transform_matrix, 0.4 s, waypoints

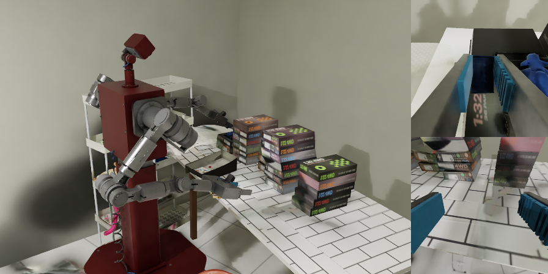R 288 -385 135, 94 1 -35, 1 -100 1, 74. L 757 270 145, 82 -9 -57, -11 -99 -1, 21. Camera -668 -1443 879, 55 76 -34, 81 -59 0
right matrix: 0.353 0.015 0.936 0.288 0.011 -1.000 0.012 -0.385 0.936 0.006 -0.353 0.135; gripper: 0.074
left matrix: 0.562 -0.110 0.820 0.757 -0.069 -0.994 -0.086 0.270 0.824 -0.008 -0.566 0.145; gripper: 0.021

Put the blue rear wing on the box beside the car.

right matrix: 0.353 0.015 0.935 0.288 0.012 -1.000 0.011 -0.383 0.935 0.007 -0.354 0.133
left matrix: 0.562 -0.108 0.820 0.758 -0.069 -0.994 -0.084 0.268 0.824 -0.010 -0.566 0.140; gripper: 0.017
